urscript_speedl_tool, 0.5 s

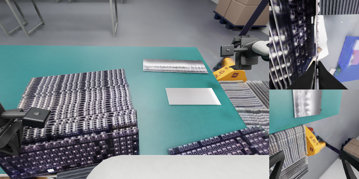R 441 323 522, 0 71 71, 0 -71 71, 89. L -295 346 121, 7 96 -28, 17 -28 -94, 4. Base. Camera 481, 1 72 70, 100 -1 0

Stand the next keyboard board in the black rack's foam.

speedl(in_tool([0.000, 0.000, 0.000, 0.00, 0.00, 0.00]), a=5) # right
rq_move(0) # right
speedl(in_tool([0.002, -0.006, -0.002, 0.01, 0.02, 0.00]), a=5) # left
rq_move(174) # left
set_base([0.000, 0.000, 0.002])
